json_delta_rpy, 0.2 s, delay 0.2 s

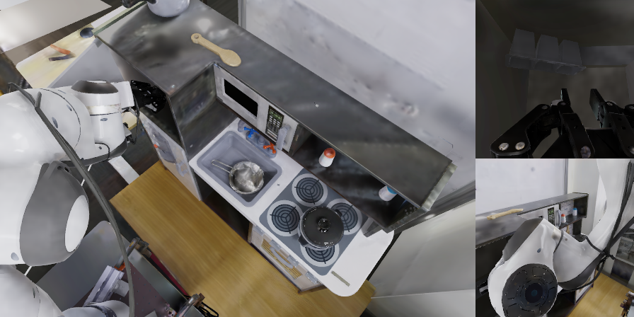R 585 327 189, 81 -10 -57, 11 99 -1, 32. Camera 272 -244 952, 34 29 -89, 65 -76 0

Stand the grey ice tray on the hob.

{"arm": {"position": {"x": -0.3, "y": 0.0, "z": 0.1}, "rotation": {"roll": 0.3, "pitch": 0.0, "yaw": 0.2}}}
